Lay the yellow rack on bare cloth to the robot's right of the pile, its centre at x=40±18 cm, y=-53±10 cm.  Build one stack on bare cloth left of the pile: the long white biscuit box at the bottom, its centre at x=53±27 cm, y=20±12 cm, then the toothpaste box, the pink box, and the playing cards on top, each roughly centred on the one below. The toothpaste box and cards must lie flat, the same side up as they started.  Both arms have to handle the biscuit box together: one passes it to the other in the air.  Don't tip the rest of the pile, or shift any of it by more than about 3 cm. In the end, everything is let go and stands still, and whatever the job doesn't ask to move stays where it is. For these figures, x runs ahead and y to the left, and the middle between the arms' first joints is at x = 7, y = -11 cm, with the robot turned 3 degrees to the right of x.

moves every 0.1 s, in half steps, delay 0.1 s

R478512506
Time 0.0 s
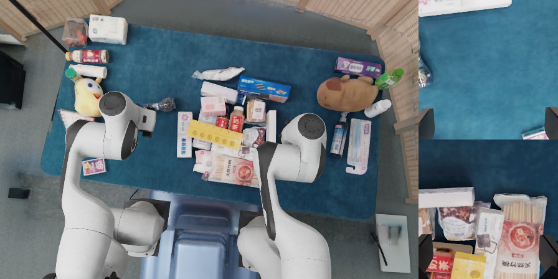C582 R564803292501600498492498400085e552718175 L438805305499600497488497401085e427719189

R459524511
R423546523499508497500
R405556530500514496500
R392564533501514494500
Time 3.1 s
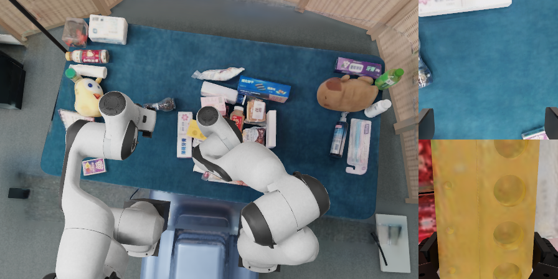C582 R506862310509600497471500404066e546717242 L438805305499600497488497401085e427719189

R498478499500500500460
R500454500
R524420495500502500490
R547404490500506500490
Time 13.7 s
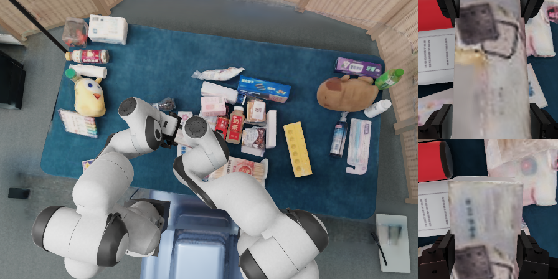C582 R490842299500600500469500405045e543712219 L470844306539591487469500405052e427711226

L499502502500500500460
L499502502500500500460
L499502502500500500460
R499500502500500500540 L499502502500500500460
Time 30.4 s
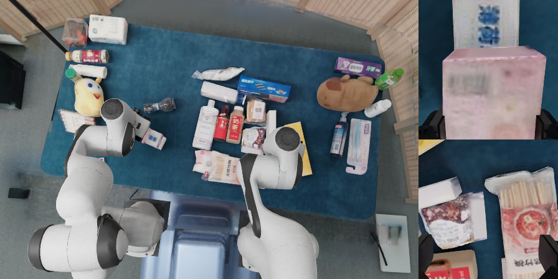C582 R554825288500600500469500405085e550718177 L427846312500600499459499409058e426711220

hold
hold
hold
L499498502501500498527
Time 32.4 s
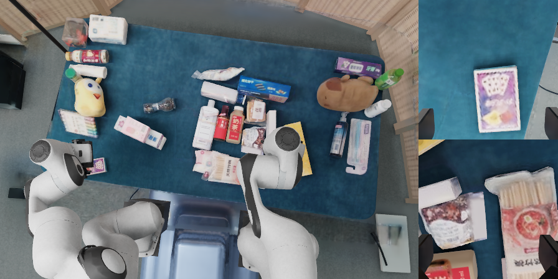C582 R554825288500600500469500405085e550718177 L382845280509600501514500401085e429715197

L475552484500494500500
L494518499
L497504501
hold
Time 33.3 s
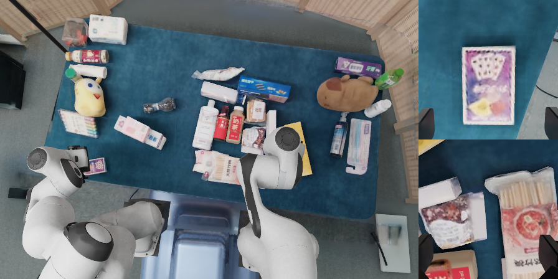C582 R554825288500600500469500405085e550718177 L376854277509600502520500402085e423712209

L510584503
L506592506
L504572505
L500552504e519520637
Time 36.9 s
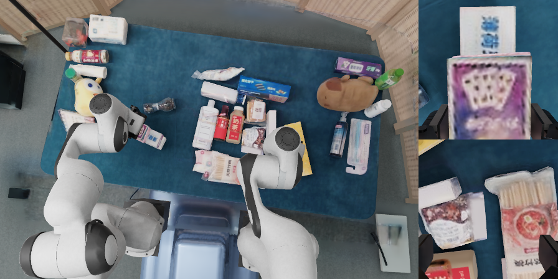C582 R554825288500600500469500405085e550718177 L427840312509600496460500409058e420712216

L500498500500500500527
L500498500500500500521
L496476503500500500513
L492456502
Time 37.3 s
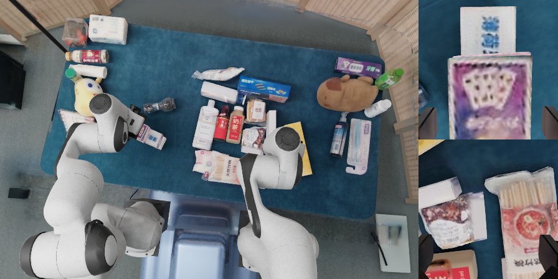C582 R554825288500600500469500405085e550718177 L427839312509600496460500409080e420712216

L485422506
L481406505
L485420503
L488444500
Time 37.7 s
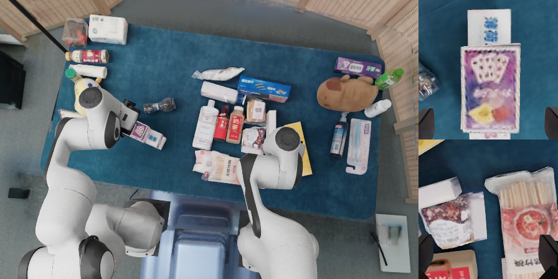C582 R554825288500600500469500405085e550718177 L424823314510599497460501409085e419713207

L496482500
L497496501
hold
hold
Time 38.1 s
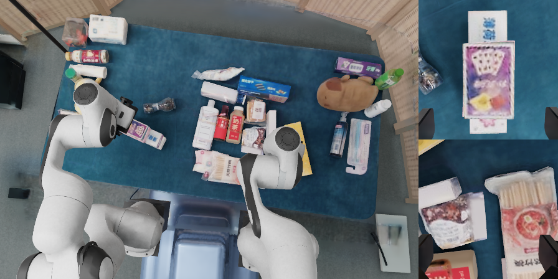C582 R554825288500600500469500405085e550718177 L424818314509599496459500409085e418714204

hold
hold
hold
hold
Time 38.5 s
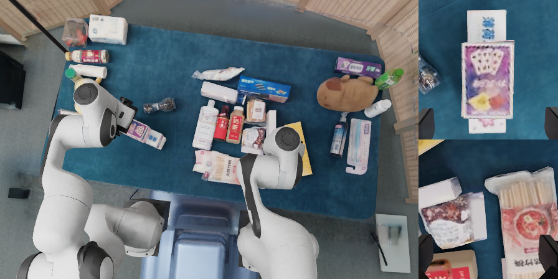C582 R554825288500600500469500405085e550718177 L423819314509600496460500409085e418714204

hold
hold
hold
hold
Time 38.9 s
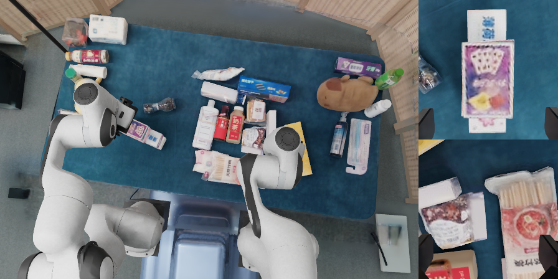C582 R554825288500600500469500405085e550718177 L423819314509600496460500409085e418714204

hold
hold
hold
hold
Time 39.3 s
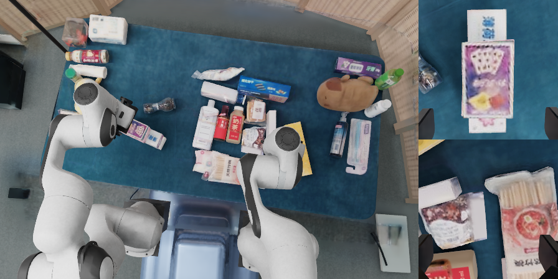C582 R554825288500600500469500405085e550718177 L423819314509600496460500409085e418714204

done
